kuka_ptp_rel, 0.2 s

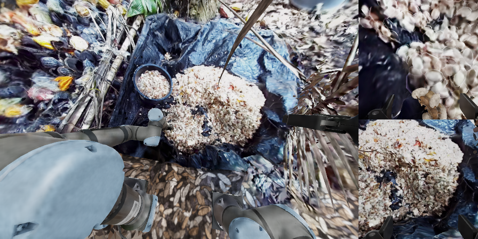R joints -72 -53 -111 -78 81 17, 372 -345 522, 47 -1 -88, -2 -100 0, 88. L joints -89 -114 -133 -24 92 -13, 425 161 27, -1 3 -100, 23 -97 -3, 88. Camera 226 -38 807, 37 11 -92, 13 -99 -7

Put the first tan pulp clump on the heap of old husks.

L: PTP_REL {A1 0.00, A2 -0.58, A3 -0.01, A4 0.60, A5 0.00, A6 0.00}
